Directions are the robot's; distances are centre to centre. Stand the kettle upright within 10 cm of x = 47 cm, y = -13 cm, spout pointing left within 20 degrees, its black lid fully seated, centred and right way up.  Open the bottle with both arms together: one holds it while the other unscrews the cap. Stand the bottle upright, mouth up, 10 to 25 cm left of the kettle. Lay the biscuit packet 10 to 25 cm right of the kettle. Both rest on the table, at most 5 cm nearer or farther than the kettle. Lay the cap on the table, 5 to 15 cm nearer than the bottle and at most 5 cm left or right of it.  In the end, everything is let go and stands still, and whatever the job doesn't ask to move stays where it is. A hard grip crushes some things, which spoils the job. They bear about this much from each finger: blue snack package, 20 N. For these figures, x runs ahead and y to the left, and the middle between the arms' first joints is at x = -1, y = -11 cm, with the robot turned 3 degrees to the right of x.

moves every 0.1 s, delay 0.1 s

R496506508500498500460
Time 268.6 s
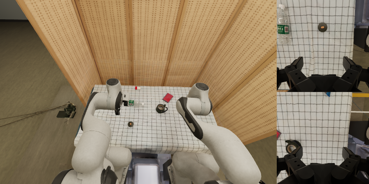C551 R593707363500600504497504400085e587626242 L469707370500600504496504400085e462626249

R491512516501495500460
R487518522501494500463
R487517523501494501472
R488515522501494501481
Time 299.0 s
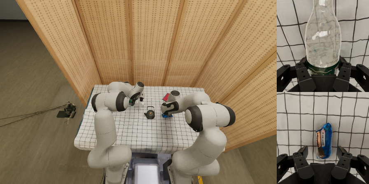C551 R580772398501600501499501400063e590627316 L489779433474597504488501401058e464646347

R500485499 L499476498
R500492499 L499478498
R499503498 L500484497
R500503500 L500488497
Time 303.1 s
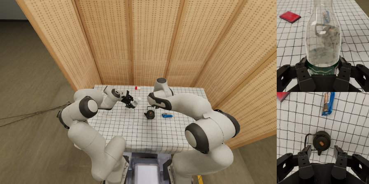C551 R544735397500600501515501401050e582620297 L497755411577563492490500401058e425641327

R476484501500498499500 L506500487498500481490
R476485501500498499500 L505502488499500481490
R476488501499498500500 L504503488499499481490
R475489502500498500500 L505504487499500481490
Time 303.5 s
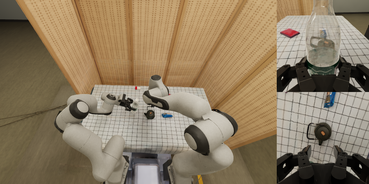C551 R534728397500600501519501402050e580620296 L500755405592539491490500400058e412651327

R474489503500498500500 L505508487499500489490
R474489501500498499500 L505512488500500496490
R474491502500498499500 L505511491
R473492503500498499500 L503511494
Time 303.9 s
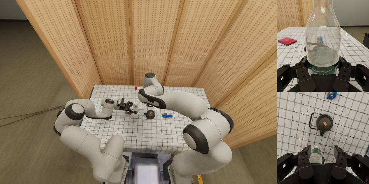C551 R522723397499600500523500403050e578621298 L501758399596525490490500400058e405660327

R473494502500498499500 L500511499
R473494502500498499500 L501509499
R476496502500498500500 L501506501
R480498503500498500500 L500505501
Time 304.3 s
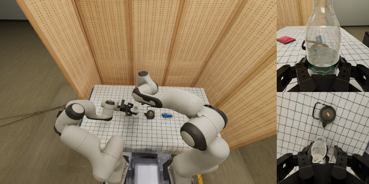C551 R511720397500600500527500404050e576622302 L502761398596525491490500400058e405661327

R490500503 L500504501
R491500502500499499500 L500504500
R490500502 L500503500
R489500502501499499500 L500502501
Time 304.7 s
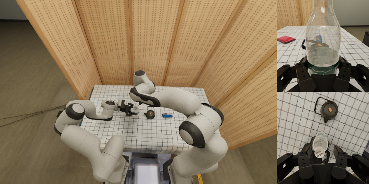C551 R506719398499600500529500404050e575623305 L502762398596525491490500400058e405662328

R492501502501499499500 L500502501
R494501502500499499500 L500502501
R492501503500498500500 L500502500
R495501503
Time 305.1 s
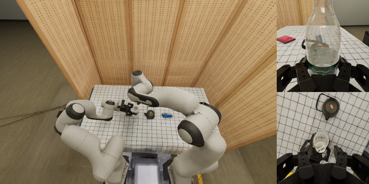C551 R502719398500600500531500405050e574624306 L502762398596525491490500400058e405662328

R496501502
R494501502501499499500
R494501502
R497501502
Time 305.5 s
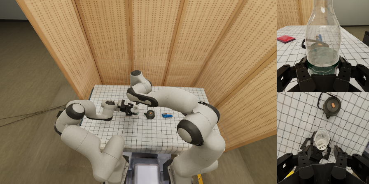C551 R500719398500600500533500406050e574625308 L502762398596525491490500400058e405662328

R501501503
R501501503
R500501502
hold
hold
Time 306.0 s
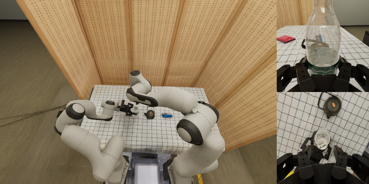C551 R500719398500600500533500406050e573625308 L502762398596525490490500400058e405662328

hold
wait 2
R499509500
R498518499
R497524499
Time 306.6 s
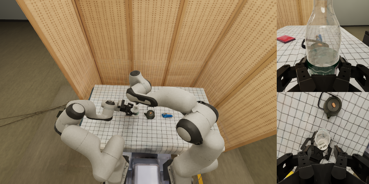C551 R500722398501600500533500406050e573626309 L502762398596525490490500400058e405662328

R498521500
R499514501
R500511500
R500509500
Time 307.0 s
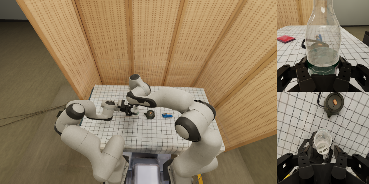C551 R499729398501600500533500406050e572627312 L502762398596525490490500400058e405662328

R500507500
R500505501
R500504500
R500503500500499501460
